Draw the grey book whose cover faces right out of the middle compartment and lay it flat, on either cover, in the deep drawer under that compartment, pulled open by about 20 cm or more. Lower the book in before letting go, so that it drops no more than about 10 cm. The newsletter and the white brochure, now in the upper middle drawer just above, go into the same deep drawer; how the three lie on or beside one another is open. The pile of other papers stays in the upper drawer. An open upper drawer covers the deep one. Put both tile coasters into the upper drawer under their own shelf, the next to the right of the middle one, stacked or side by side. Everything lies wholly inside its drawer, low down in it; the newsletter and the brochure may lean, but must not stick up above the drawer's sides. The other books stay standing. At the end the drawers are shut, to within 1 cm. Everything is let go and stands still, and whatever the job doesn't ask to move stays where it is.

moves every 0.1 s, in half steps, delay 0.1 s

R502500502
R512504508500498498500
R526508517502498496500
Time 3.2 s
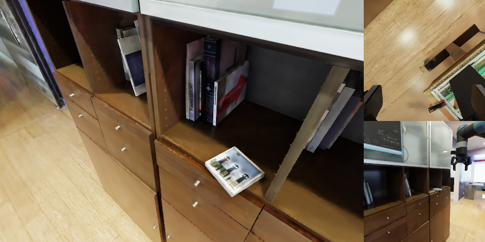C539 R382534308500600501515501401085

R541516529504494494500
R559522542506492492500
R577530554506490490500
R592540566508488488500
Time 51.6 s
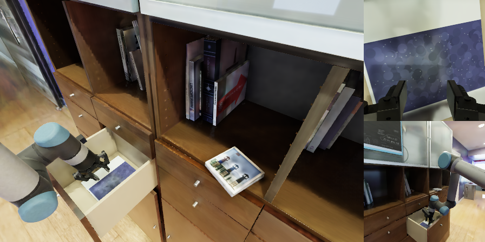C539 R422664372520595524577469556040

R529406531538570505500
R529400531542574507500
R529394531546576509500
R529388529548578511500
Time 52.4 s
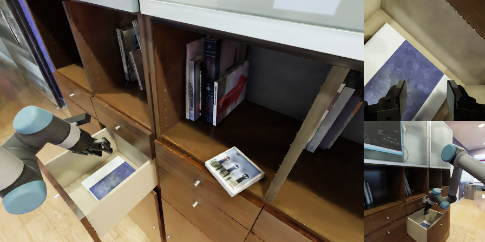C539 R428639379534585540594468489040

R518388518552566519500
R516394516552562519500
R514400514548556519500
R512410512546550517500
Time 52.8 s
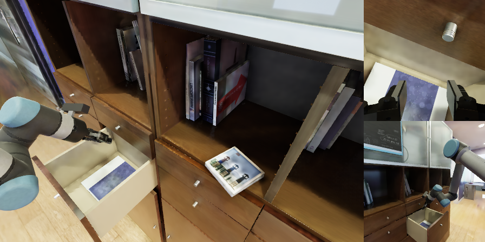C539 R430626382540578548589481458040

R508420508540544517500
R506432506534538515500
R506446504528530513500
R504460502520522509500
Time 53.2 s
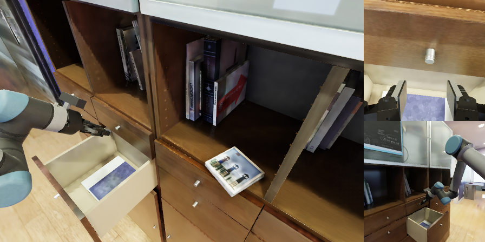C539 R431617383544573553580495441040

R502474500514514506500
R502486498508508502500
R502492498
R502496498
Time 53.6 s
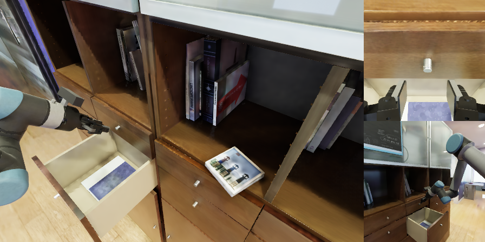C539 R431614384545571554577500436040

hold
hold
hold
hold
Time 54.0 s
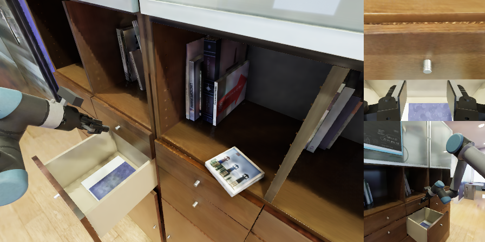C539 R432614383545571554577500436040

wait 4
R504510506500498500492
R510518512500498500492
R516526518500500500492
R519534523
R521538527
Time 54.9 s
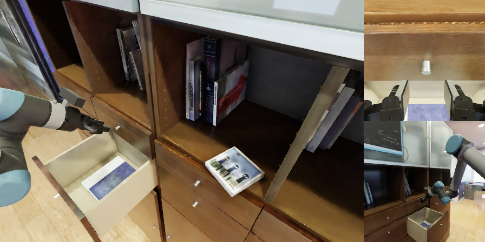C539 R433615385545571554577500436032

R521540529
R517536524
R515536524
R515536524
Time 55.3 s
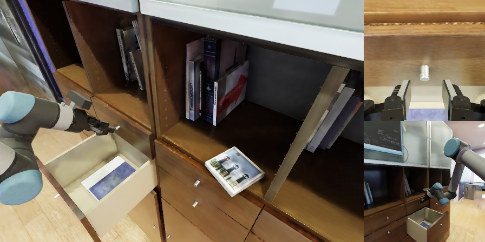C539 R436619387546570554576500436032

R513534522
R513532522
R511530520
R508522516500498502488
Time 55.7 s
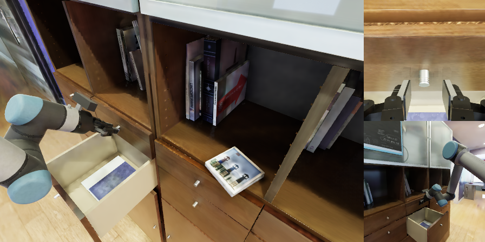C539 R438622390546570554576500436032

R504518512500498502488
R500512508500498502488
R498510506
R498508504
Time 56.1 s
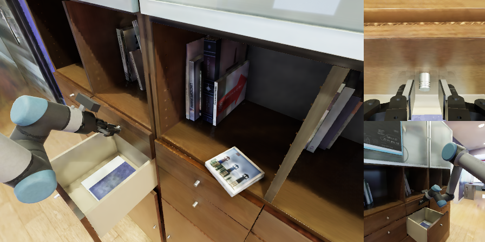C539 R438624391545571555577500436020

R498508502
R498506502
R498504502
hold
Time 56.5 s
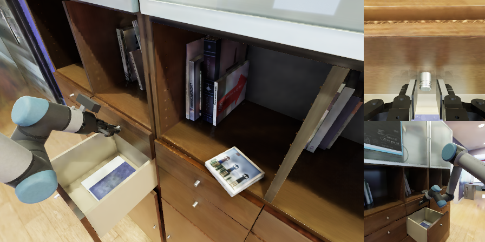C539 R438624391545571555577501436020

hold
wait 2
R500498500500500500492
R500498500500500500492
R500500500500502500492
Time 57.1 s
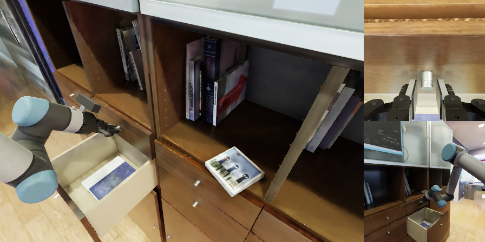C539 R438625391545571555577501436020

hold
hold
hold
hold
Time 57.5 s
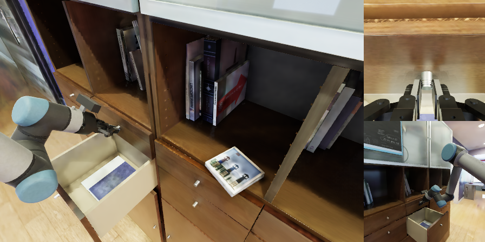C539 R438625391545571554577501436012

hold
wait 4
R502498500500498500488
R502498500500498500488
R500498500500498500488
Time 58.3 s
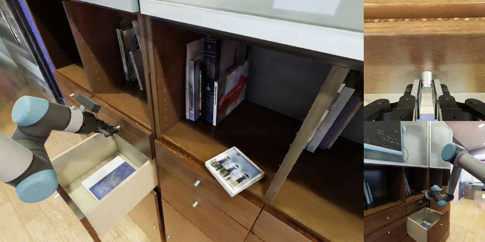C539 R438625391545571554577501436012

hold
R498496494500500500489
R498494494500500500489
R498494496500500500489
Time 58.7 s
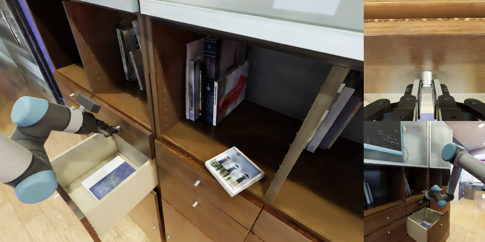C539 R438625391545571554577500436011

R500494496
R500496496
R500496498
R500496498
R494496490
R486496482
R479496473
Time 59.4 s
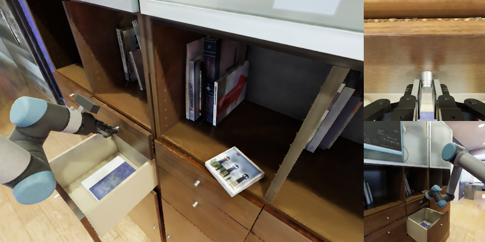C539 R437625390544571554577501436011

R475496467
R473496465498500500490
R473496463
R471496463
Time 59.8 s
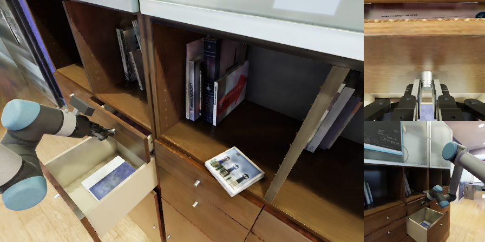C539 R433625386544572554577500436011

R475496465
R475496465
R475496465498500502490
R473496465
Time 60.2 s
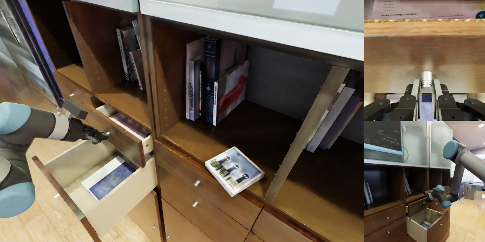C539 R430625381544572553577500436011

R473496463496500502490
R471496463496502502490
R471496463496502502490
R473496463496502502490
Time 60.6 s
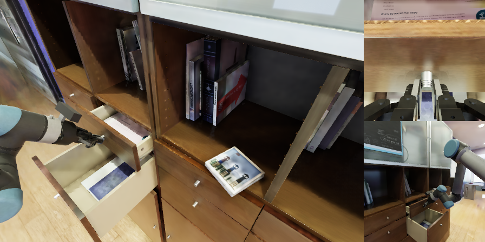C539 R426625377543574552577500436011

R473496463496500504490
R473496463
R471496463496500504490
R471496463
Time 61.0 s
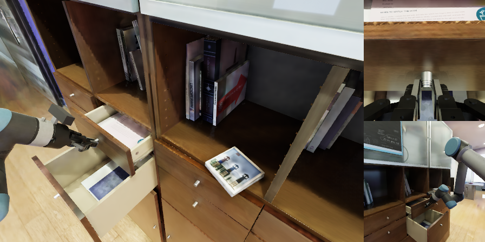C539 R422625372541576551577501436011

R471496463496500502490
R471496463496500502490
R471496463496500502490
R475496467
